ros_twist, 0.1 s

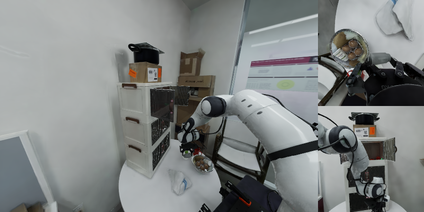R 580 -196 120, -12 -4 -99, 61 78 -11, 73. Camera 71 404 831, 84 -48 -26, -50 -87 -2

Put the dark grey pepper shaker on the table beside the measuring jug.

twist: {linear: {x: 0.083, y: 0.044, z: -0.020}, angular: {x: -0.06, y: -0.16, z: -0.36}}
gripper: {position: 0.033}
